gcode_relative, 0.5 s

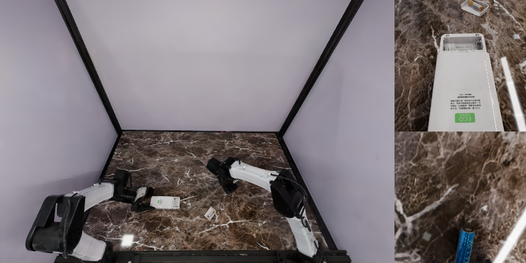R 324 -134 18, 14 -24 -96, -89 -45 -2, 34. L 224 244 66, 0 -85 -52, -100 0 -1, 54. Camera -88 60 874, 69 -2 -72, -1 -100 3

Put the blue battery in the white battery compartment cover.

T1 G91 G1 X-0.8 Y-0.8 Z-3.0 A-0.3 B0.3 C0.0 S33.5
T2 G91 G1 X0.0 Y0.0 Z0.0 A0.0 B0.0 C0.0 S43.9
